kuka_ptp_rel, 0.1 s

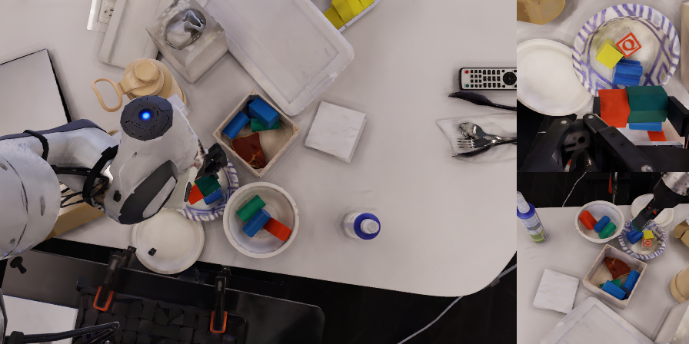R joints 45 34 -36 -145 36 157 111, 378 -31 128, -18 -12 -98, 70 -72 -4, 67. Camera 338 -153 1177, 8 1 -100, 17 -98 0

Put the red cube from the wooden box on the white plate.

PTP_REL {A1 1.48, A2 -0.83, A3 0.30, A4 -1.69, A5 1.02, A6 0.63, A7 1.85}
GRIP(26.8)
